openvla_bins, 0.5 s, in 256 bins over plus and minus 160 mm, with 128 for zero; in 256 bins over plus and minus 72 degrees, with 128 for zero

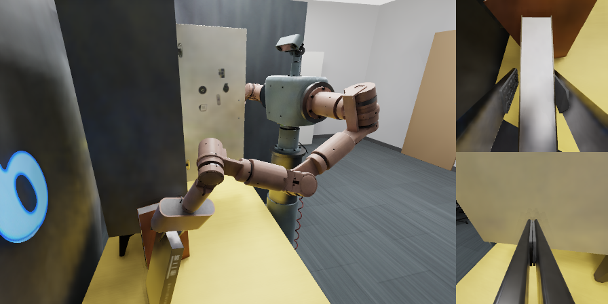R -76 35 1336, 50 49 -72, -86 18 -47, 0. L -185 259 689, -46 64 62, 85 11 51, 42. Camera 722, 0 -94 -34

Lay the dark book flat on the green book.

128 128 128 128 128 128 0 135 125 128 128 128 128 0
